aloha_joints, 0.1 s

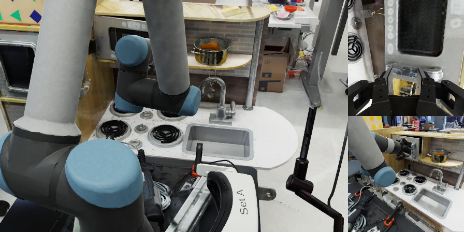R joints -191 -57 131 -228 -84 267, 626 42 329, 90 -7 -42, 42 -3 91, 39. Camera -378 -181 786, 81 15 -56, 18 -98 0
[-3.330, -0.997, 2.278, -3.986, -1.470, 4.668, 0.45]

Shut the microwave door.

[-3.357, -0.977, 2.242, -3.967, -1.411, 4.641, 0.46]
